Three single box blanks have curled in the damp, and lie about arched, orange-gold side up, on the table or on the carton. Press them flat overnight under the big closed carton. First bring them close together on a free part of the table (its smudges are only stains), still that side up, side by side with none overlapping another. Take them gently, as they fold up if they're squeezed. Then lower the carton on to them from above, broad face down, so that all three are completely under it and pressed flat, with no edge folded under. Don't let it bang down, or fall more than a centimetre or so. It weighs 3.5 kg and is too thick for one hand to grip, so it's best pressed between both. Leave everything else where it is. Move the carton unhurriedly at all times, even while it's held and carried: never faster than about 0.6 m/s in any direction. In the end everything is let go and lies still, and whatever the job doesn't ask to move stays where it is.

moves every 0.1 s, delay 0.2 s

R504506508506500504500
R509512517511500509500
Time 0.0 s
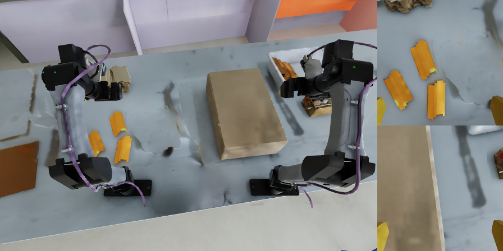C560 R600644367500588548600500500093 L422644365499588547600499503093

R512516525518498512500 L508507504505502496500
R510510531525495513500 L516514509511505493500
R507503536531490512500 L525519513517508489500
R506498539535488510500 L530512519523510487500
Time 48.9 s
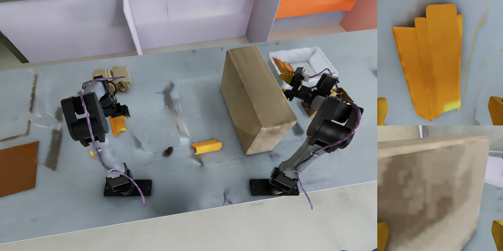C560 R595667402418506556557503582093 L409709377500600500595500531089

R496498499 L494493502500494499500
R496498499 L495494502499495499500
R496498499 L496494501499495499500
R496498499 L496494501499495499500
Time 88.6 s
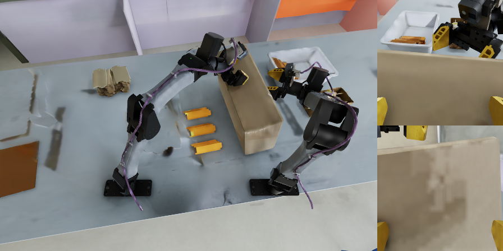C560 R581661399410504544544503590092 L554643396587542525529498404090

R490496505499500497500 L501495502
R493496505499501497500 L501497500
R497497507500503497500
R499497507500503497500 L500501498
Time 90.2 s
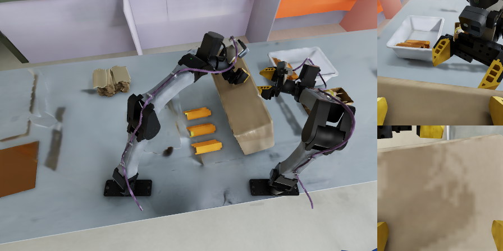C560 R573660399408506538538505592093 L554642398587539529531499405090

R503499501 L499497499
L499497499
L499497499
R499501498 L499497499
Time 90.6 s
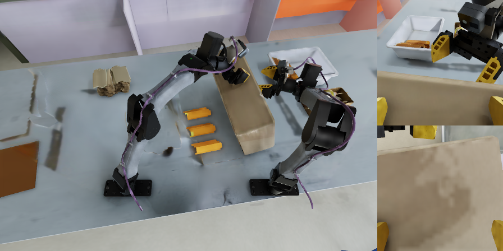C560 R575660400409507541541503591093 L554642398587539529531499405090

R498502498 L499497499
R498502497 L499497499
R498503497 L499497499
R498503497 L500498499
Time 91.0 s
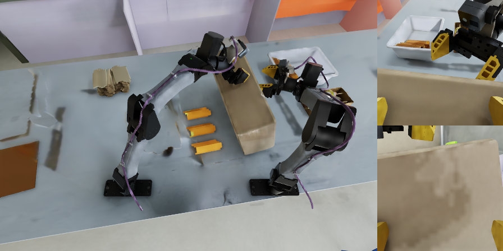C560 R575659401409507542542502591093 L554642398587539529531499405090

R498503497
R498503497
R498503497
R498503498
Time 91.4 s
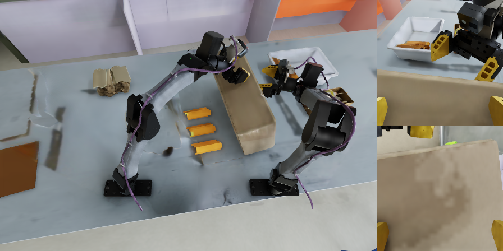C560 R575659400410507542542502591093 L554641398588539529531500405090

R498503498
R498502498 L501503501
R498502498 L502506501
R498502498 L503508501
R498502499 L504509501
R499501499 L504508501
L504506502
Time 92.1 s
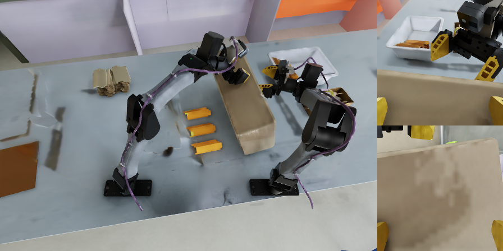C560 R575659400409507542542503591093 L554642397587539528531499405090

L503516503499500502500
L503526504497499505500
R495501499500498500500 L500535503496499507500
R490501497499496500500 L498545502494499509500
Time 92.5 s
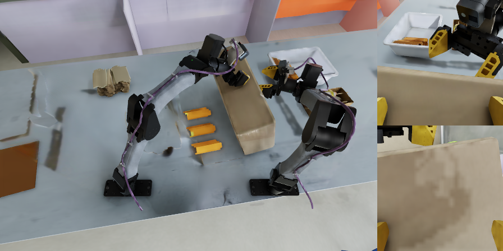C560 R575659400409507541542503591093 L555644397587541528531499405090

R486500498500495500500 L492542501494499509500
R482499499500495500500 L486540500494500508500
R475497499500493499500 L479540498494500508500
R472497500500493499500 L475541497494500508500
